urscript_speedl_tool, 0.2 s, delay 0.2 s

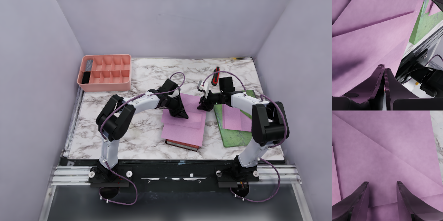R 194 871 535, -76 59 28, 35 1 94, 31. L 115 856 458, 72 70 5, 69 -72 7, 0. Camera 946, 1 87 49, 100 -1 0

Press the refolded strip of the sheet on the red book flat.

speedl(in_tool([0.000, 0.000, 0.000, 0.00, 0.00, 0.00]), a=5) # right
rq_move(169) # right
speedl(in_tool([-0.011, -0.060, 0.017, 0.19, -0.03, -0.05]), a=5) # left
rq_move(254) # left
